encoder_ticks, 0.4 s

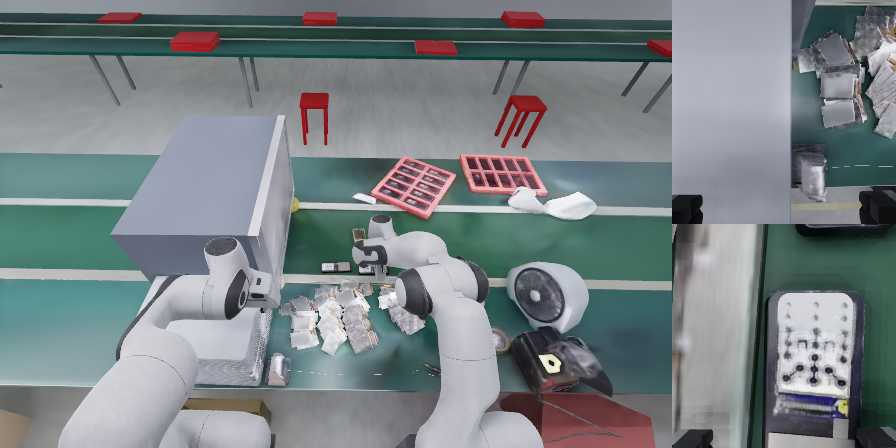R joints 8 52 4 -89 -5 134 -36, 657 -152 20, -11 -3 -99, 99 8 -11, 69. L joints -1 -37 0 -160 0 121 45, 322 273 302, -3 -1 -100, -1 -100 1, 78. Camera -96 17 1131, 67 0 -74, 1 -100 1
2138,2634,2091,1033,1994,3573,1643,69,2037,1623,2049,228,2043,3420,2556,78

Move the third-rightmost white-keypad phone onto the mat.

2139,2636,2097,1045,2008,3564,1648,69,2037,1623,2049,228,2043,3420,2556,78
